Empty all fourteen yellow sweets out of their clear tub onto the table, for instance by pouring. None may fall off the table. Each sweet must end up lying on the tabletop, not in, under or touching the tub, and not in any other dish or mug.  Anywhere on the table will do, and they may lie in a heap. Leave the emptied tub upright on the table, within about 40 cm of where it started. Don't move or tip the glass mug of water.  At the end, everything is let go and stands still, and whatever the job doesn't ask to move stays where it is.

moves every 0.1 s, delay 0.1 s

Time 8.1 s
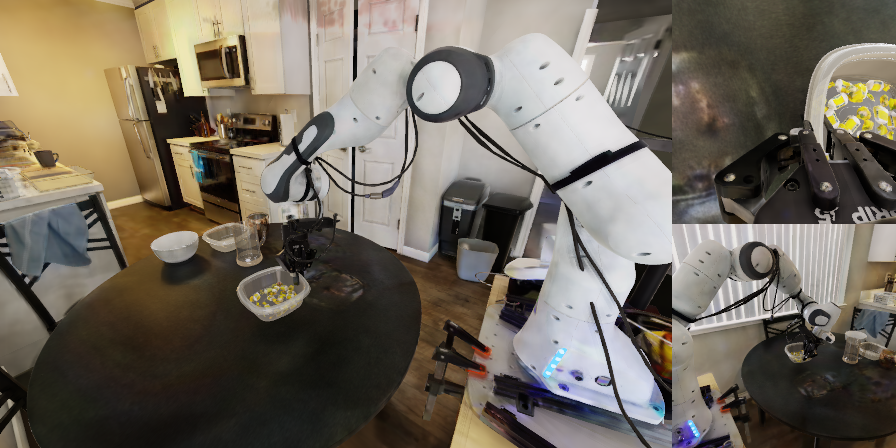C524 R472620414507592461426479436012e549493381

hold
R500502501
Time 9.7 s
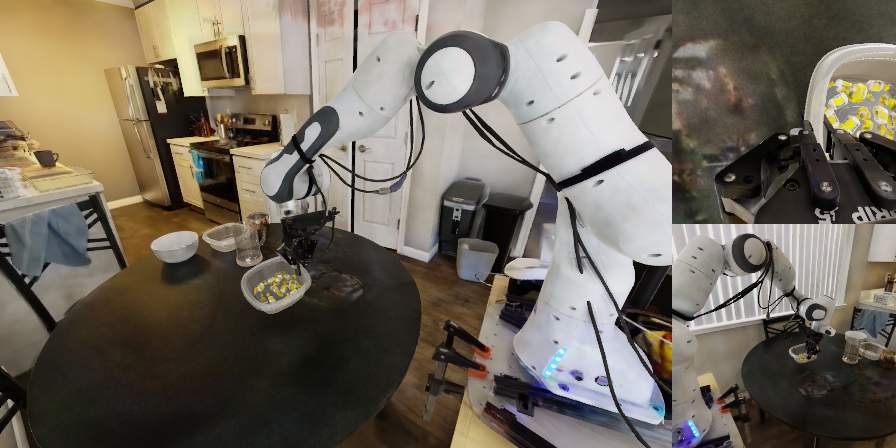C524 R473615422510598482423496437012e550488375

R515472516532509495490
R514480514532509495490
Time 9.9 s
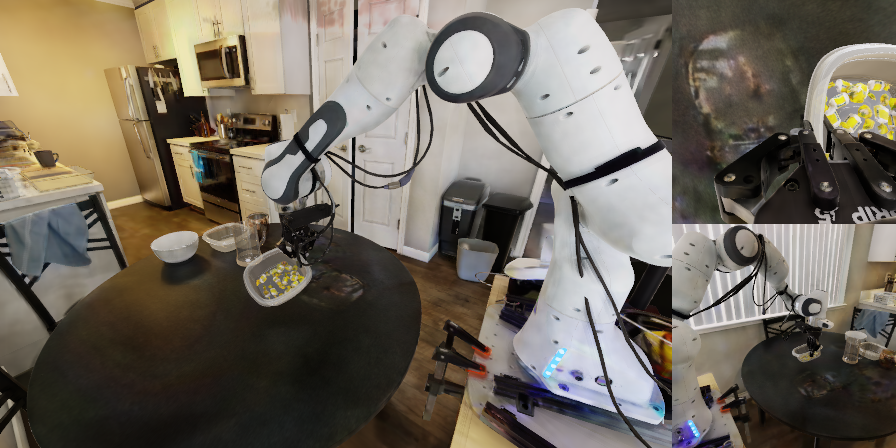C524 R474610426512599499420509440012e551484369

R512485513532508494490
R509489509532508494490
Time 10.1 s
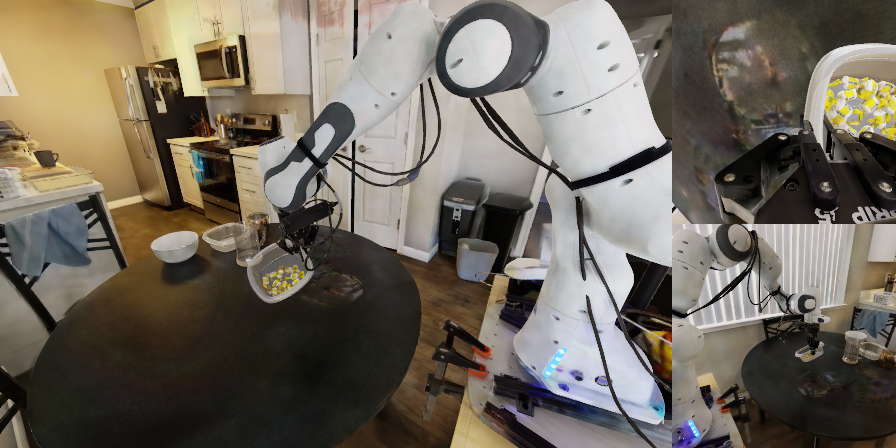C524 R475607428516598515418522446012e552482363

R505492506532507493490
R500496500532506493490
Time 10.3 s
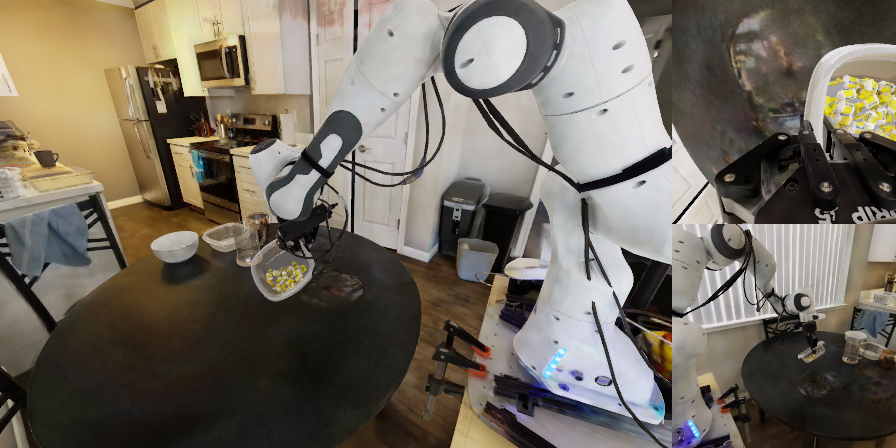C524 R477604430521592534417535456012e551482355

R497499497532506491490
R496498491531505490490
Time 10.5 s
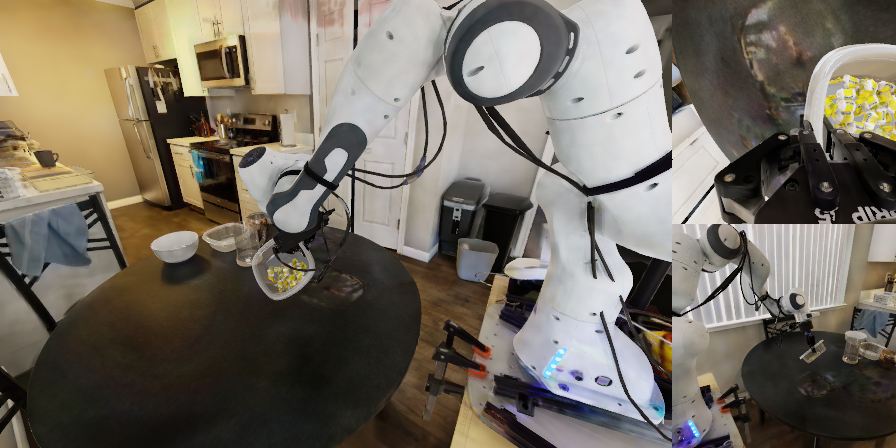C524 R477604429525585547417544465012e549484349

R493493488530505490490
R489490486528504491490
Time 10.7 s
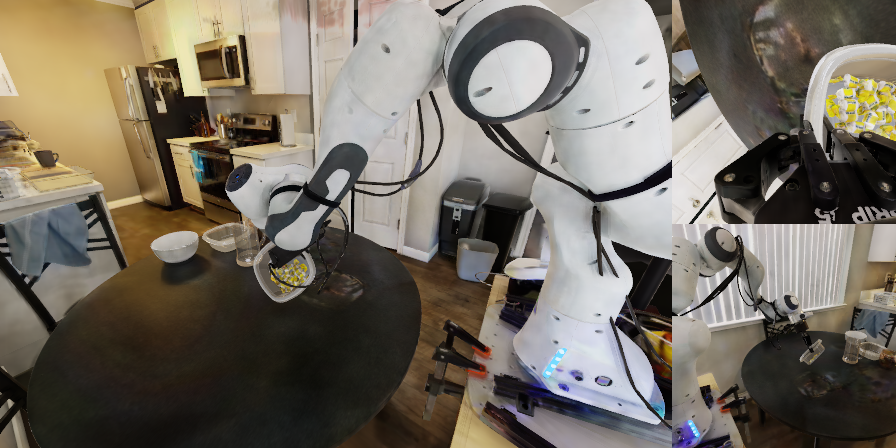C524 R477603426530576558419552474012e546488342

R488488485526503491490
R488489485523503492490
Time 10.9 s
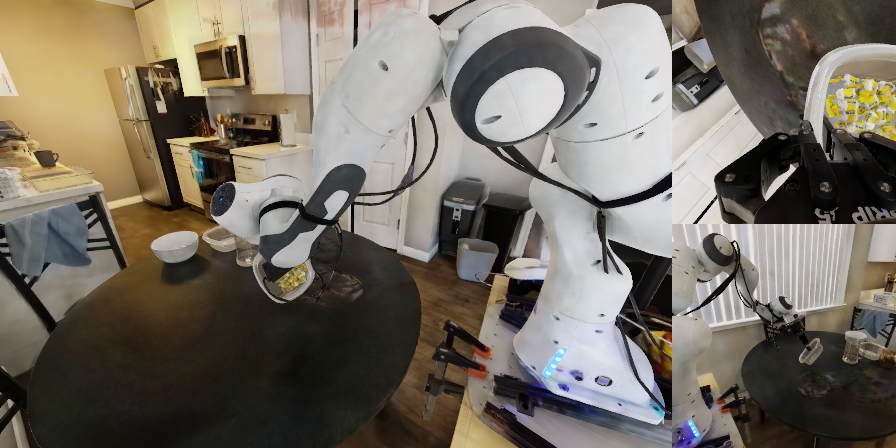C524 R476602422534567566421558482012e544492336

R488490486521502492490
R489492487520502492490
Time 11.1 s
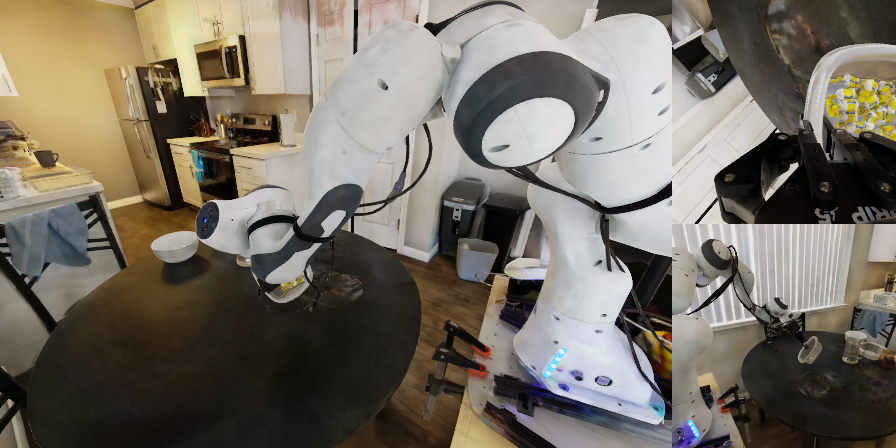C524 R475601420537561571422562488012e543496332

R489494488519501492490
R490495489519501492490
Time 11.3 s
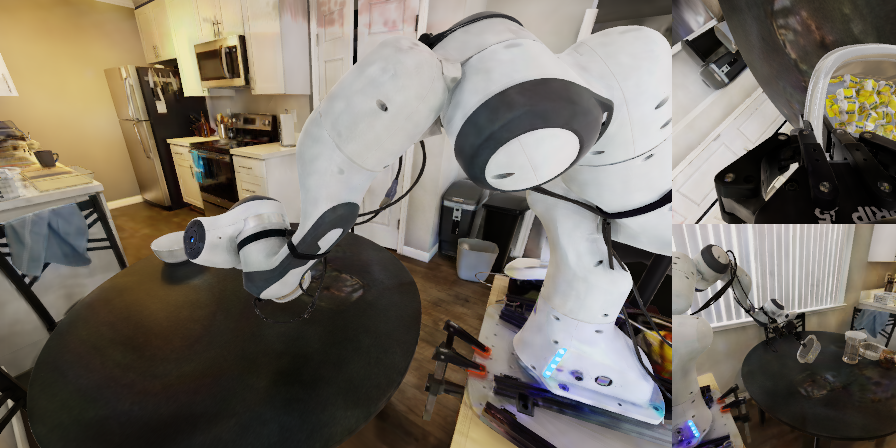C524 R473599417540551576425566495012e541501328

R490497490519501492490
R491497491519501492490
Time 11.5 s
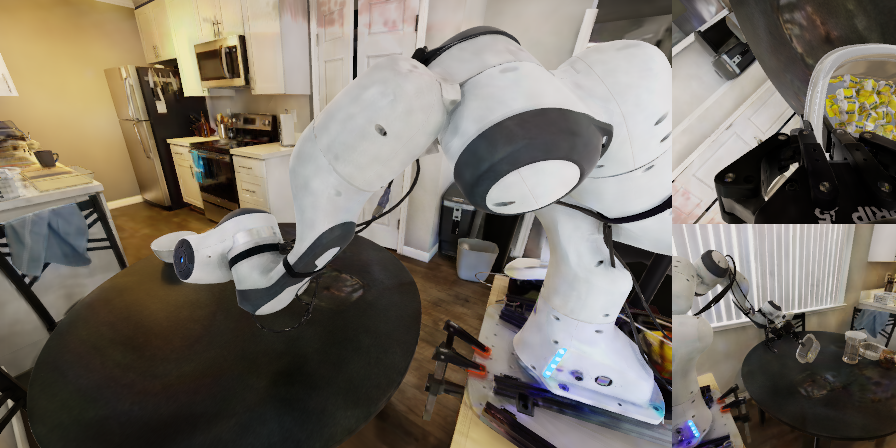C524 R473599414542543580427568502012e540506325

R491497492519501492490
R492496492520500492490
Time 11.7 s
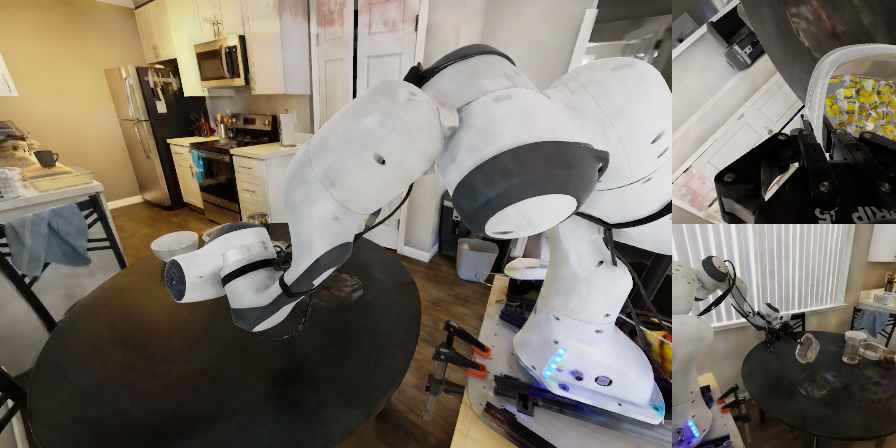C524 R472598413543537582428569506012e539510323

R492495492520500491490
R492495491521500491490
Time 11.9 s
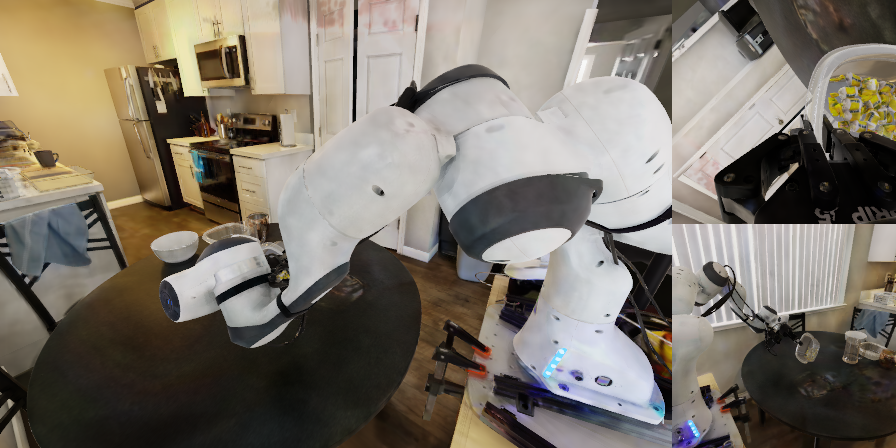C524 R471597412544525586431571515012e538516321

R491496490521500491490
R491498491518500492490
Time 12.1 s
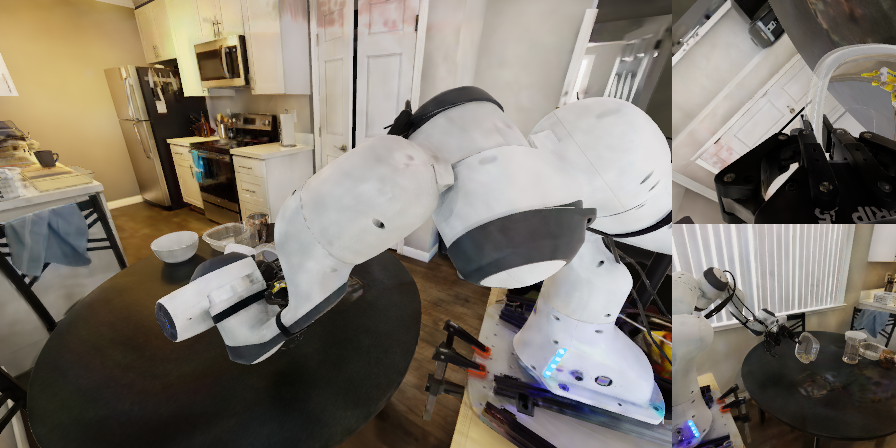C524 R471596410545518587433572520012e537521320

R492500492515500493490
R493502495510500495490
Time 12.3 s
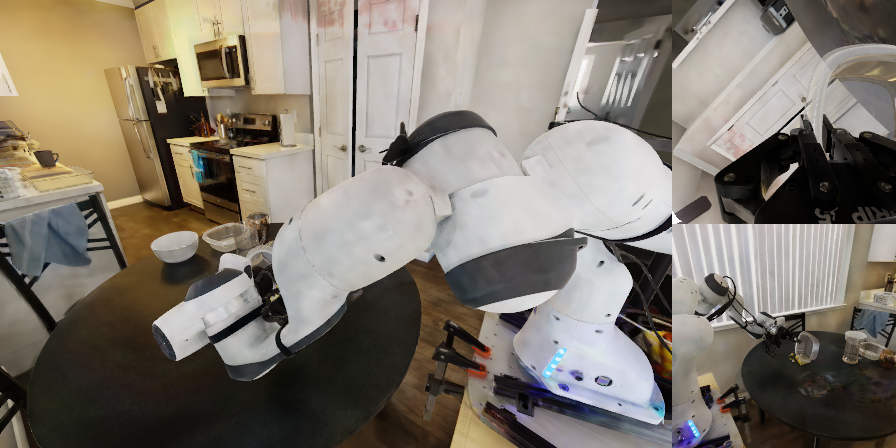C524 R470596409546506589436572528012e536528319

R495502498506500496490
R497501499503500497490
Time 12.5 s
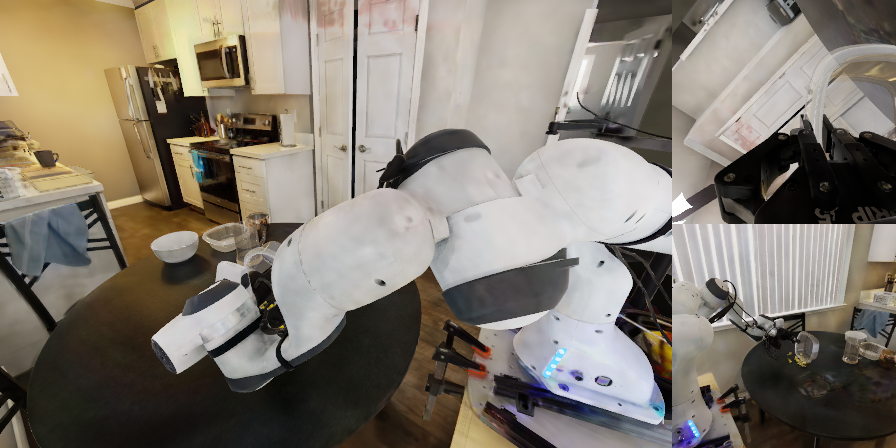C524 R469596408545503589437571530012e536531318

hold
hold
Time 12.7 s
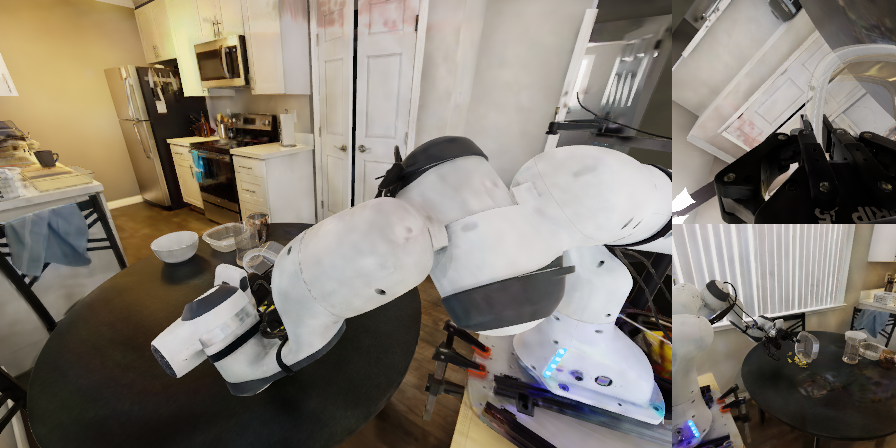C524 R469596408545501589437571531012e536532318

R501502500
R501503500
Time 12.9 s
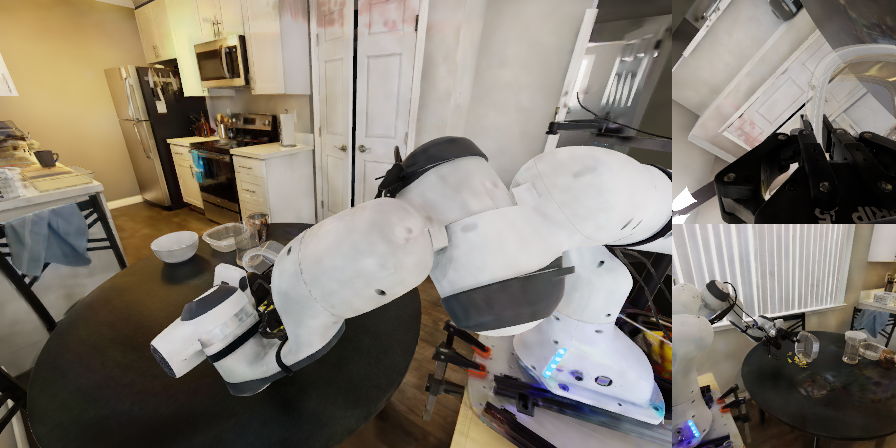C524 R469595408545501589437571531012e536533318

R501503501
R500503501
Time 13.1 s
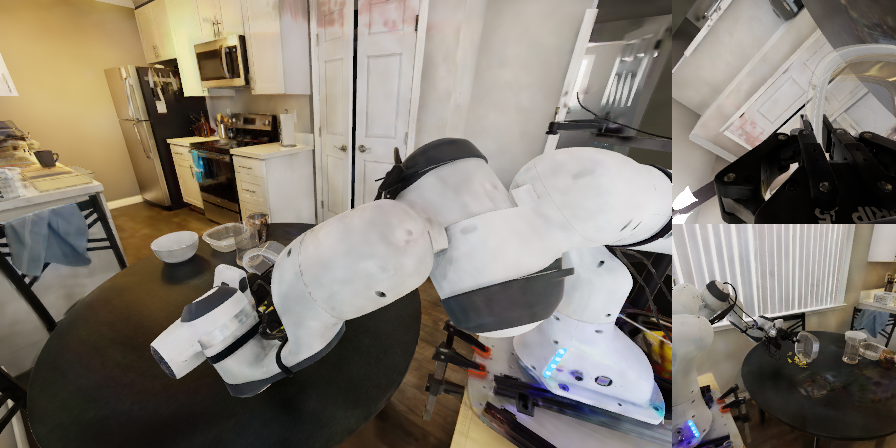C524 R469596408545500589437571532012e536533318

R500502501
hold
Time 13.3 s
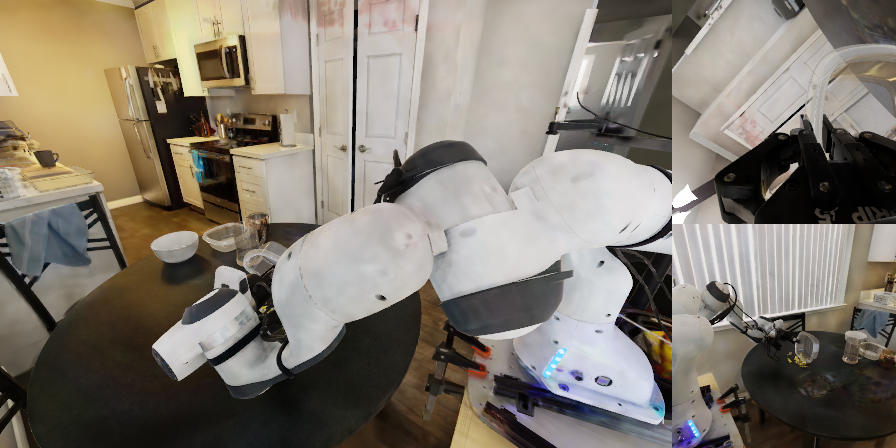C524 R469596408545499589438572532012e536534318

hold
hold
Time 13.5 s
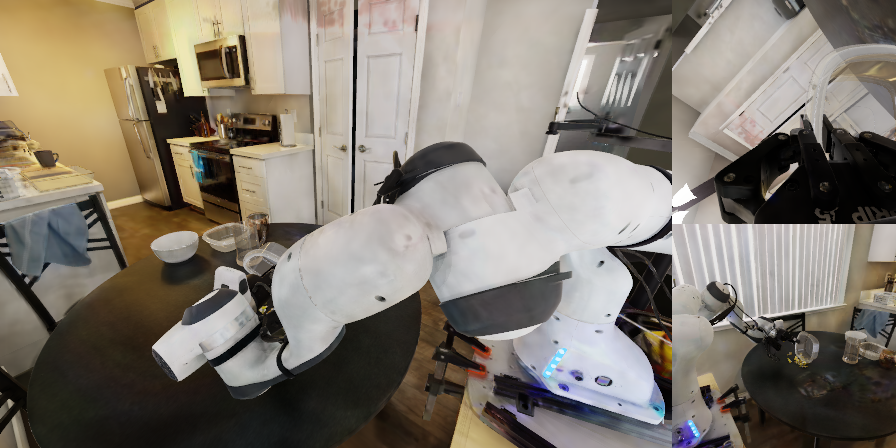C524 R469596408545499589438572532012e536534319

hold
hold
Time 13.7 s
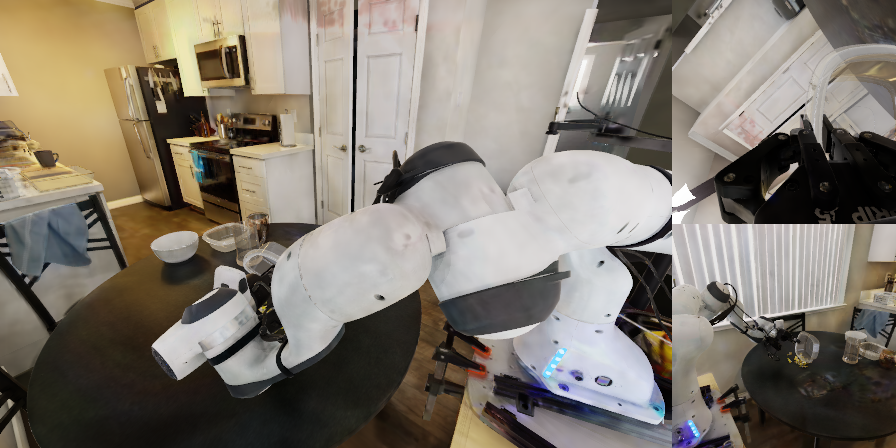C524 R469596408545500589439572532012e535534319

hold
R503499503496500502490
R504498508492500503490
R510494521483500507490
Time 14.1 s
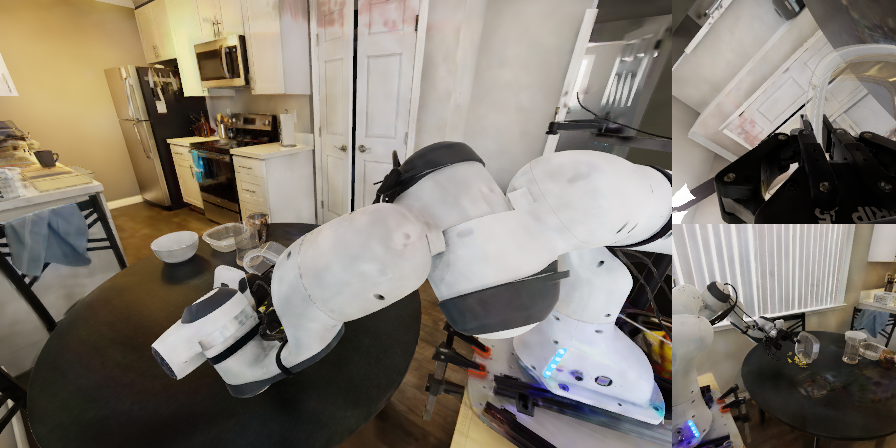C524 R468596409545500589438572531012e535533319

R516489534474500511490
R524486544466501514490
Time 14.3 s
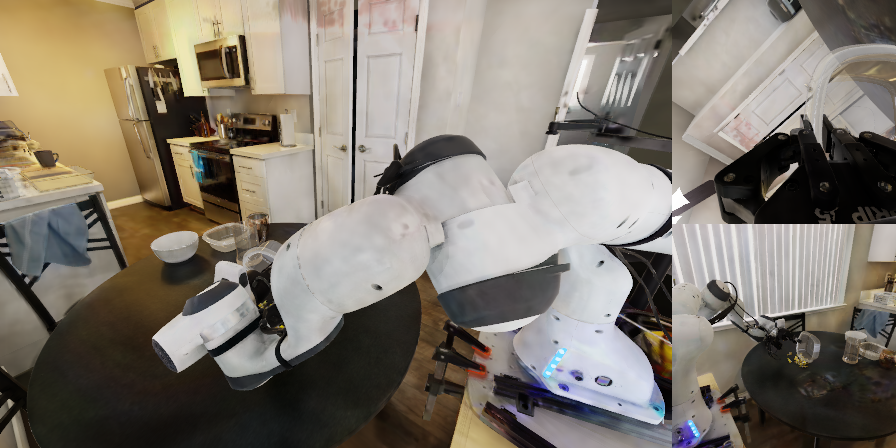C524 R468595413544507590436573526012e535528320

R532486548460502516490
R537496546457503517490
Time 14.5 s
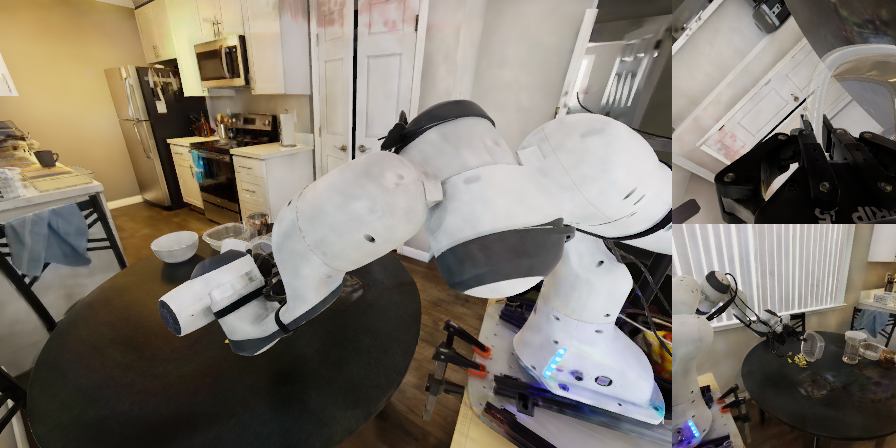C524 R468592420543518588433572518012e536520323

R540505543456502517490
R539517539456501518490
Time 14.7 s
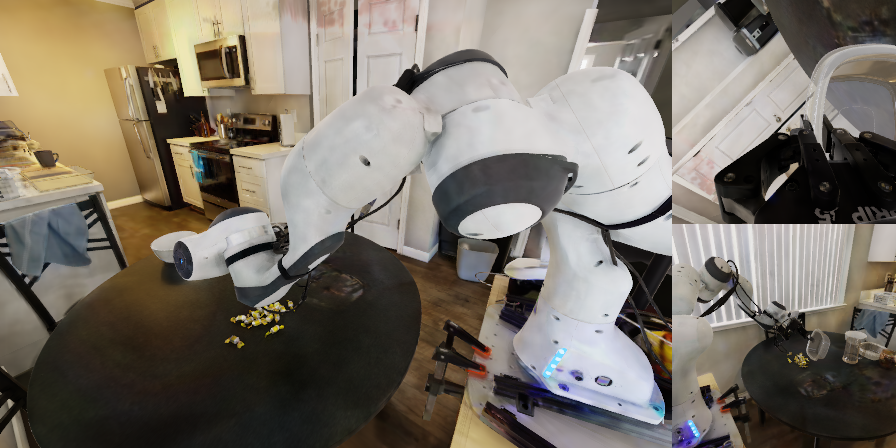C524 R472589430543536583429570506012e538507329

R536525535457500518490
R532528531458500518490
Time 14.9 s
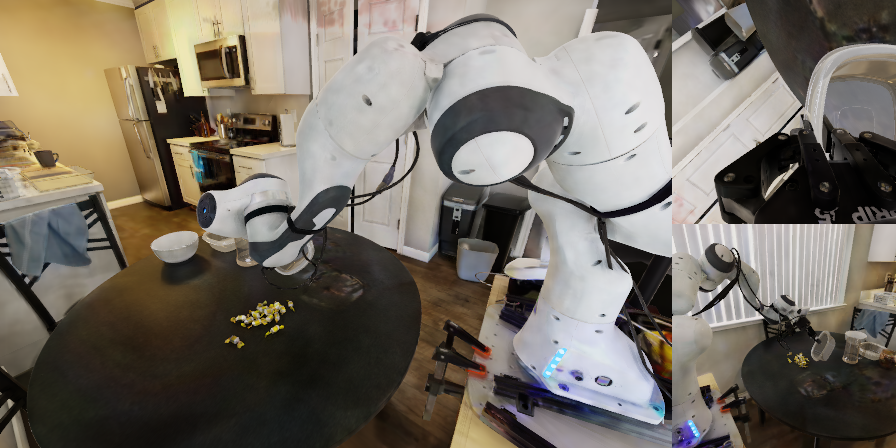C524 R476590439540555574424565493012e541497338

R528527529459500518490
R524526526460500518490
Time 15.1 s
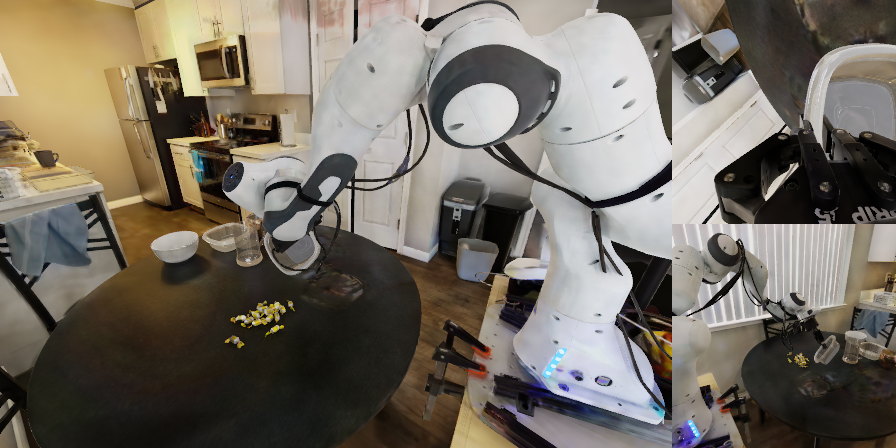C524 R481594447537570561420557482012e544490348

R520526525461500519490
R516530522462500519490
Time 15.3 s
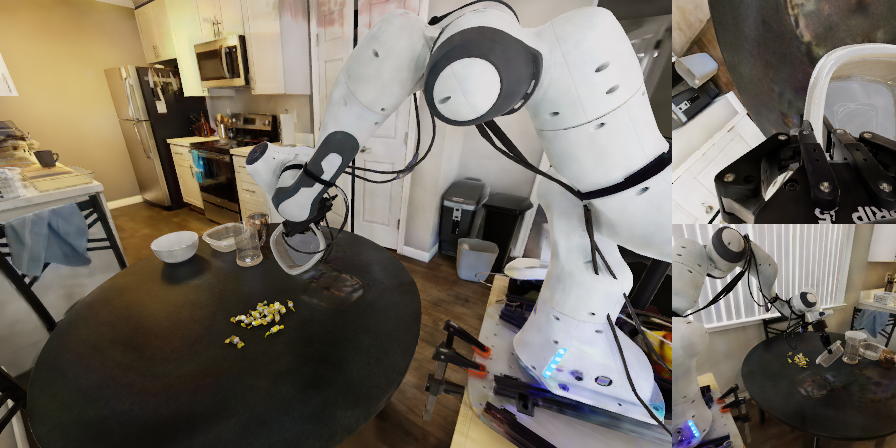C524 R486599455530586541416544470012e548486361

R512535521463500519490
R507541519464500518490
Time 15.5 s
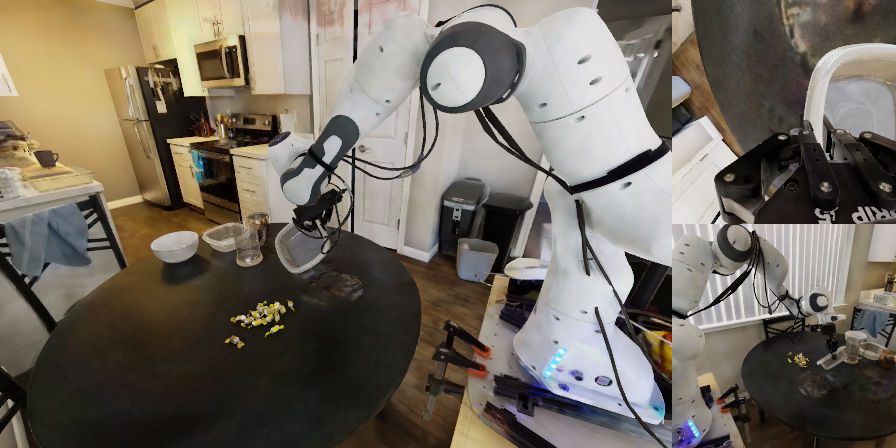C524 R490603459523594523413531463012e551485371

R503547517464501518490
R500554512464501516490
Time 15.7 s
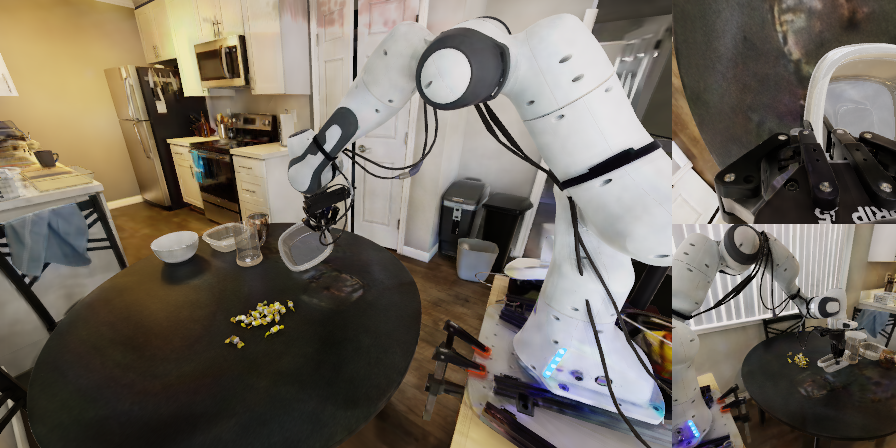C524 R492608463515599505411516458012e554487381

R496560510465501515490
R492558505468501514490
